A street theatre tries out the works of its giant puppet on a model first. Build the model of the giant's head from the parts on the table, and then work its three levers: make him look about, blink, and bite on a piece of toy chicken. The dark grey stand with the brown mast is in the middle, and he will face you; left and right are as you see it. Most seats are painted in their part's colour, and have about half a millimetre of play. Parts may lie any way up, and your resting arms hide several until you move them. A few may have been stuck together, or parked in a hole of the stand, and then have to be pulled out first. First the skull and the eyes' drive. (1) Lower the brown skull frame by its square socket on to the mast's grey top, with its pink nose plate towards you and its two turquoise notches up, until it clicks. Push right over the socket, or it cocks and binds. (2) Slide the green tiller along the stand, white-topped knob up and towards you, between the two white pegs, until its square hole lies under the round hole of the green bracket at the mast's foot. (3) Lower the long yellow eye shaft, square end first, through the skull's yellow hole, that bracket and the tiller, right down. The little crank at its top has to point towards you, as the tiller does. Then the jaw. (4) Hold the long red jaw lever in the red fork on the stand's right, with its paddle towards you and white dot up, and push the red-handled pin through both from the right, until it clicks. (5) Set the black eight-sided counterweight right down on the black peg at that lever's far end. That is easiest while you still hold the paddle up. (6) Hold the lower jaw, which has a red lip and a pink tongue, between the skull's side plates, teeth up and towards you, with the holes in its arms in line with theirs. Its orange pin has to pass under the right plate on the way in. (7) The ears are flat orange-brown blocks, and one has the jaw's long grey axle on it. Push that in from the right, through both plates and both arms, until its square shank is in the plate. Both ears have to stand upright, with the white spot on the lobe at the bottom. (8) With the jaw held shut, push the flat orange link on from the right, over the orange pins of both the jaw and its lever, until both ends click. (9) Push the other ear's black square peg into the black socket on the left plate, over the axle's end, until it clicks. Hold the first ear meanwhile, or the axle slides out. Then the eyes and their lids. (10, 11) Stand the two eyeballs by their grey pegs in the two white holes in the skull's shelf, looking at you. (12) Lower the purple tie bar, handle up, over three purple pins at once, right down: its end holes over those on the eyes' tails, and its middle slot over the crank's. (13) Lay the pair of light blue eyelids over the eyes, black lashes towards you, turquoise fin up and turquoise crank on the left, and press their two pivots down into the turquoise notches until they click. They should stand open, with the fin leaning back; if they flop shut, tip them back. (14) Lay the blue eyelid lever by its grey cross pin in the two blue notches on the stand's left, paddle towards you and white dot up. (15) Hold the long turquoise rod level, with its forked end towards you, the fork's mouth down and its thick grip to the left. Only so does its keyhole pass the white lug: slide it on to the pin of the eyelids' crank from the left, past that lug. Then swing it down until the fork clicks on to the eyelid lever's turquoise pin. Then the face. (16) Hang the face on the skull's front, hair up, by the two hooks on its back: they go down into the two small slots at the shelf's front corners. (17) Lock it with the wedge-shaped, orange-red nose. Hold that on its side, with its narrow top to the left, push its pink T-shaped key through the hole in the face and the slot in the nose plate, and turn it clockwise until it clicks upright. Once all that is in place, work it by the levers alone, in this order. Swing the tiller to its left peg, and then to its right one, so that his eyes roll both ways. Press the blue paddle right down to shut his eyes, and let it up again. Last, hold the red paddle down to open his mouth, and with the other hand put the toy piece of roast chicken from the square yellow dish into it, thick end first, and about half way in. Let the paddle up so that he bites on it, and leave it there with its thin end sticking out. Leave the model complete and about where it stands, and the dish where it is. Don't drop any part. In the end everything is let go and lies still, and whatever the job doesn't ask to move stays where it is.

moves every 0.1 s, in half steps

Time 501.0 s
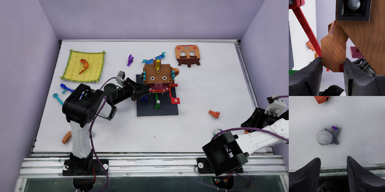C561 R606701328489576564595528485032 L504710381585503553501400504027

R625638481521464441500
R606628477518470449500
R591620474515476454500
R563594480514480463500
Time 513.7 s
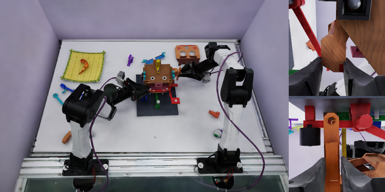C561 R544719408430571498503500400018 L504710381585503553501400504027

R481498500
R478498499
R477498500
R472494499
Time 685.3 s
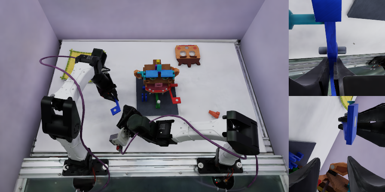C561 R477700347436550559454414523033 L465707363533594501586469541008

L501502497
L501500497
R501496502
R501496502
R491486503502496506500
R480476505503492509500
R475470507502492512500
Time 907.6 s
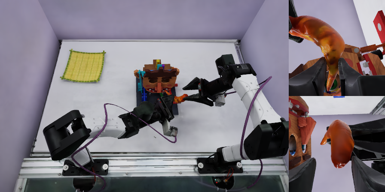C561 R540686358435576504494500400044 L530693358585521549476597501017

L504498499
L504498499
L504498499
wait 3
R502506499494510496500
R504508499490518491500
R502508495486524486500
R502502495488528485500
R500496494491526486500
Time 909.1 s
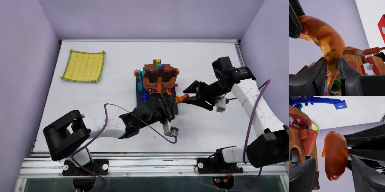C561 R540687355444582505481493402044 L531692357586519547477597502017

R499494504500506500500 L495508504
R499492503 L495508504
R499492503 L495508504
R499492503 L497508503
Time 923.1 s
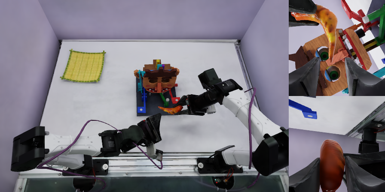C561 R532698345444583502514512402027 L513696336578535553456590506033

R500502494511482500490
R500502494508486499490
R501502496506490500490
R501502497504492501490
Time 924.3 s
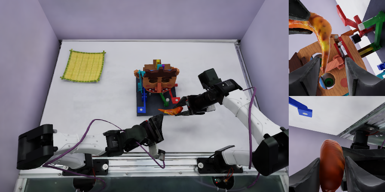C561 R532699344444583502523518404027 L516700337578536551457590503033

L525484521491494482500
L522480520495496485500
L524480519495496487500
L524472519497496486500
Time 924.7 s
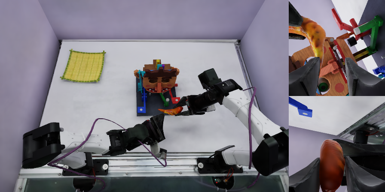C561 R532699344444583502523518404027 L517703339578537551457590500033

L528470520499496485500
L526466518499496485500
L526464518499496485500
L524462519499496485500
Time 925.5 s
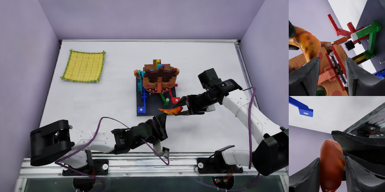C561 R532698344444583502522517404027 L520705340577538551456590499033

L515456514501496485500
L515456514501496485500
L515456514501496485500
L515456514501496485500
L515458512502496487500
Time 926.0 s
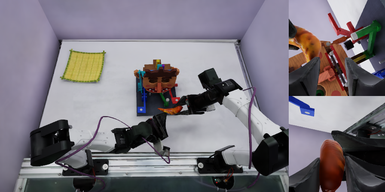C561 R531698345443582503522518404027 L520705341577538551457590497033

R502502495 L515460507503498486500
R502502495 L515462505506500487500
R502502493 L514464503506500487500
R502502493 L513464502507502489500
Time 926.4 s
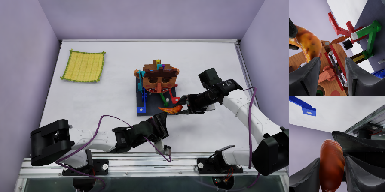C561 R531698345443582503521519404027 L520705342576539552458590495032

R502504493 L511466502507502489500
R501504491 L511468502507502489500
R501504491 L511468502507502489500
R501504491 L511468500507502489500
R501504491 L511468500507502489500
R501504491 L511468500507502489500
R501504491 L511468500507502489500
R501504491 L511468500507502489500
R501504491 L511468500507502489500
R501504491 L511468500507502489500
R501504491 L511470500507502489500
R501504491 L511468500507502489500
R501504491 L495482493503500497500
R501506491 L481494488501500502500
R503506490 L474500486498500505500
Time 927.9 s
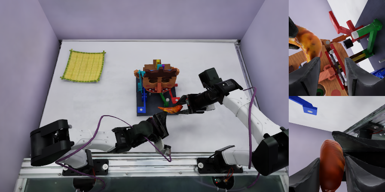C561 R531697346442581504521519404027 L520704342576538552458590495032

R503506490 L465494481
R506510492497500492490 L464496477
R510514492496500489490 L463500475
R515518495497502486490 L464504477499500504500
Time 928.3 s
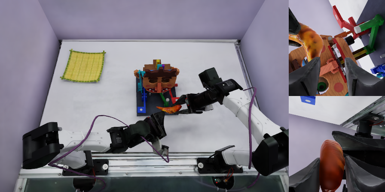C561 R529695344437577501522519404027 L517700340576539552458591494032

R518522498498502484490 L469508479
R519524500500502481490 L466508476501500502500
R519526500500502481490 L461506476
R513516500502502487490 L458542479497498516500
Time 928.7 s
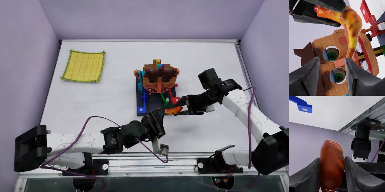C561 R531698344442581500522516404027 L516688339582524553472596499033

R507508502504500492490 L462584482494498530500
R503502503 L465608485490498538500
L467614486489498540500
R498496501 L467616486489500540500
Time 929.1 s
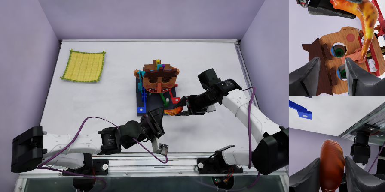C561 R532699344445583501522515404027 L516685338582521553475597500033

R498494501 L467616486489500540500
R498494501 L467616486489500540500
R498494501 L470608487490500538500
R498494501 L476586492490500531500
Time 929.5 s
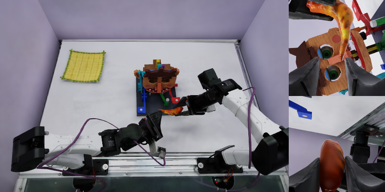C561 R532699344445583501522516404027 L514694337580530552466594498033

R498494501 L482558496494498524500
R498494501 L487534498495498515500
R498496501 L491520499496498508500
R498496501 L495512498
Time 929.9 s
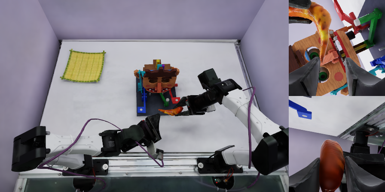C561 R532699344445583501522516404027 L512699337577537552459591496033

R498496501 L497506499
R498496501
R498496501
R498496501 L502496499
R498496501 L502496499
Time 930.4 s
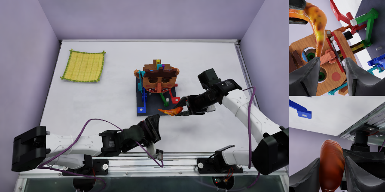C561 R532699344445583501522516404027 L512700336576538552458591495033

R498496501 L502496499
L502496499
L501496502
hold
L501496502
L501496502
hold
L502488499501498497500
L504480499502496495500
L508472497504496492500
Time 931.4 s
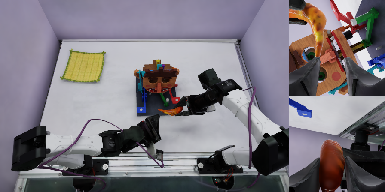C561 R532699344444583501522516404027 L512700336576538553458591495033

L511466496504496492500
L510468499504498492500
L509468501501498491500
L510470503501498491500
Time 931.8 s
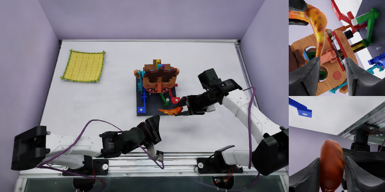C561 R532699344444583501522517404027 L512700335576537553458591496033

L510470503501498491500
L510470503502498493500
L510470503502498493500
L511470502502500493500
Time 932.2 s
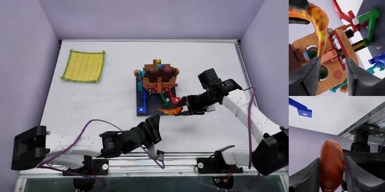C561 R532699344444583501522517404027 L512698336576536554459591496033

L509474501502500493500
L504486501
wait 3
L516498509497500499500
L529498517494502500500
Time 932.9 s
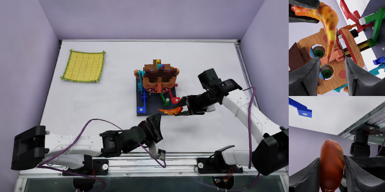C561 R532699344444583501522517404027 L514696336577534554461592496033

L532498518494502500500
L529510517494502502500
L521520518
L515520514
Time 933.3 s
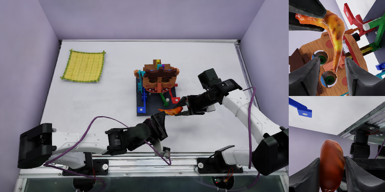C561 R532699344444583501522517404027 L518696338576536554461592495033

L516516515
L515508514
L519508517
L517512517
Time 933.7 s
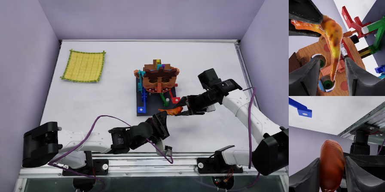C561 R532699344444583501522517404027 L520697339576536554460592494033

L517514517
L516512515498502501500
L513508512
L508504510
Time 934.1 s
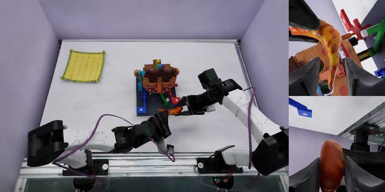C561 R532699344444583501522517404027 L521698341576537554460592493033

L505504507
L502506506
L502506506
L502506506
L502506506
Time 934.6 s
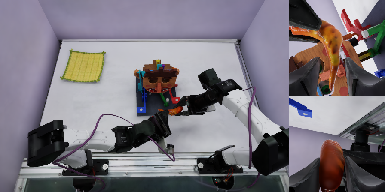C561 R532699344444583501522517404027 L521698341576537553461592493033

L503506503
L503504501
hold
hold
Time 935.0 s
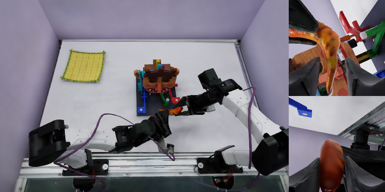C561 R532699344444583501522517404027 L522699341576537553460592493033

hold
L498498501501500502468
L498500501501500502468
L500500500501500502478
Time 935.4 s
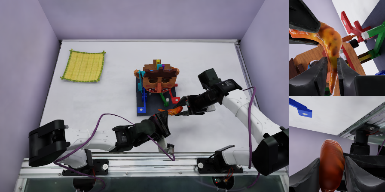C561 R532699344444583501522517404027 L522699342577537553460592494014

L497502499501498502487
L498502501501498502487
L497502499499498503487
hold
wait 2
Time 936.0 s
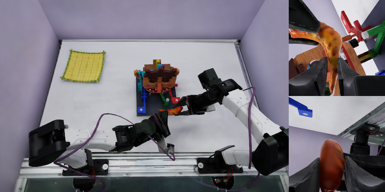C561 R532699344444583502522517404027 L522699342576537553460591494014

hold
hold
L498504501
L498504501
L498504501
hold
L498504501
L498502501
L498504501
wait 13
R500500500500500500514
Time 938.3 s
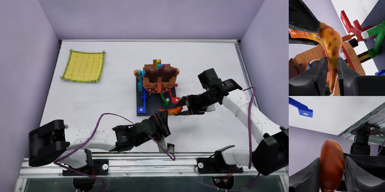C561 R532699344444583502522517404027 L522699342576537553460591493014

R500500500500500500510
R500500500500500500509
hold
L504492499503504497490
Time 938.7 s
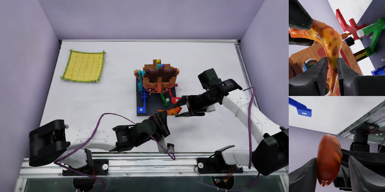C561 R532699344444583501522516404036 L521700342575539554459591491014

L504490499503504497490
L506492498503504497490
L505492496503504497490
L505492496503504497490
L505492496503504497490
L504494499
L501498497
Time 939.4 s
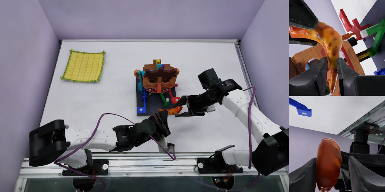C561 R532699344444583501522516404036 L522699342576537554460591493014

hold
L497502499
L497504499
L497504499
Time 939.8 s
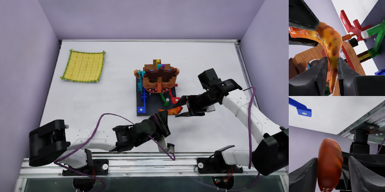C561 R532699344444583501522516404036 L522699342576537553460591493014

hold
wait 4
R502498499498500501500
R504494494496500499500
R507490495
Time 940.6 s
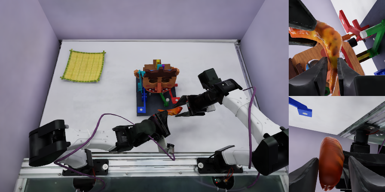C561 R532698344444583501522517404036 L522699342576538553460591493014

R508488493
R509492490494500500500
R513494489494500500500
R513492489494500500500
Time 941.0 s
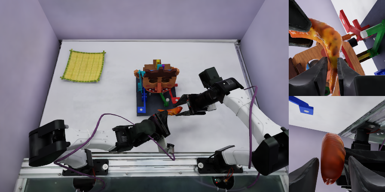C561 R532697344444583502522517404036 L522699342576537553460591493014

R513488489
R511486490
R513486489
R513488489
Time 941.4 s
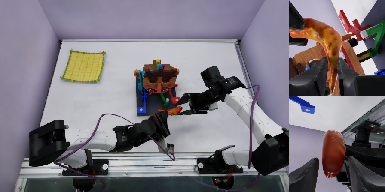C561 R533695345444583502522517404036 L522699342576537553460591493014

R512488487
R512486487
R510486486494498502500
R510486488
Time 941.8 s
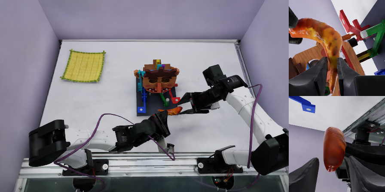C561 R535694345445583502521517404036 L522699342576537553460591493014

R510486488
R512486485494498502500
R512484485494496502500
R512482485495498504500
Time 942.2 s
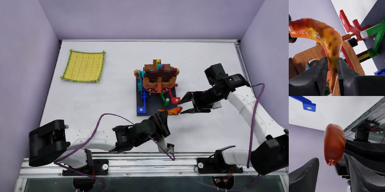C561 R536692345445584502522517404036 L522699342576537553460591493014

R513478489
R509484488495498504500
R504488488495498504500
R501494485495496504500
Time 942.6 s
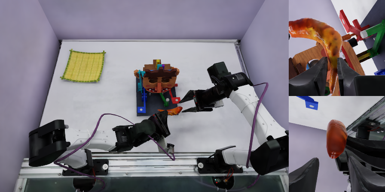C561 R537690345445584503521518404036 L522699342576537553460591493014

R501496485493498505500
R502496487493498505500
R502496487493498505500
R500496489495498504500
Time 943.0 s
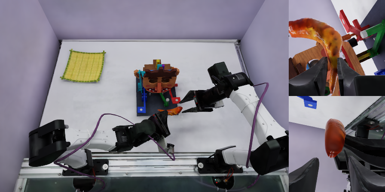C561 R537690345444583502521517404036 L522699342576537553460591493014

R499498492
R498498494
hold
hold
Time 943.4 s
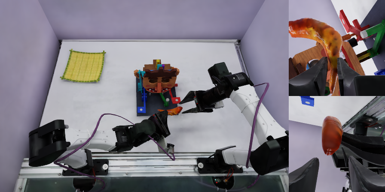C561 R537689344443582501522516404036 L522699342576537553460591493014

hold
hold
hold
R511506513504500492463 L494500502485488488490
R521510522507502485463 L488502502472476476490
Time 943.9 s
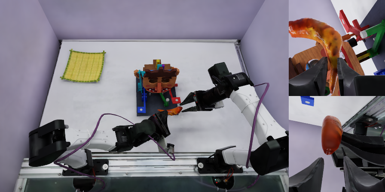C561 R537689344443582501522517404012 L521699342576537553461592491014

R525514535513502478476 L485502499457466462490
R530522547516502473500 L482502498449456452490
R531532557519502470500 L483502495441452443490
R530538566522504467500 L484502497434446434490
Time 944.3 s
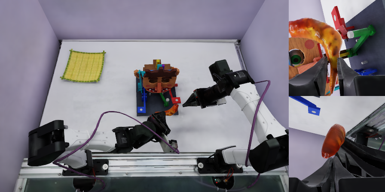C561 R540690347450586505523519405000 L520700341574536557478593470014

R526544584529506462500 L486504503431444427490
R520546597536508459500 L489504506429440419490
R502556599538506459500 L493506509429440415490
R488564596536504459500 L498510511430442411490
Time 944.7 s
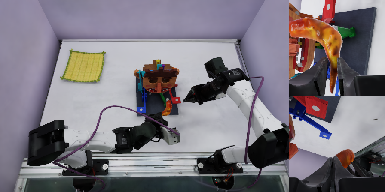C561 R542696357465592517528528408000 L517702341569532565522576439014

R477564585534506464500 L500516517432444412490
R478566576529510468500 L497528522435446415490
R483560559525512474500 L492534526440448422490
R485554548520512480500 L488534532446450428490
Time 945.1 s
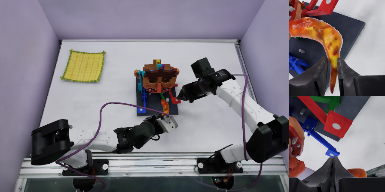C561 R537702364475593528533535412000 L517706343565529571558542430014

R495542538514510485500 L488528532452454432490
R500534530510510488500 L488524532456458437490
R504526524507510491500 L490520527467464448490
R507524519506510492500 L492516524474470458490
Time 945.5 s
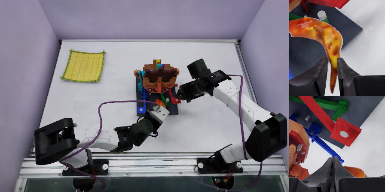C561 R536704366478592532533538413000 L516710346559527576576512436014

R505524515504508492500 L495512517484478472490
R505526513502508493500 L494510513489484483490
R503522509502506493500 L494506513494488489490
R503516508501504496500 L493508511495490493490
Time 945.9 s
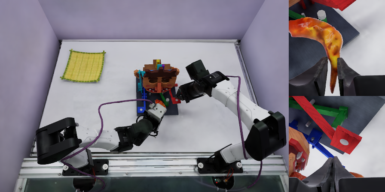C561 R536706367481592533532538413000 L516710346558526577579502439014

R502506506 L491508512497492497490
L491510512497492499490
L491510510497492499490
L496508506
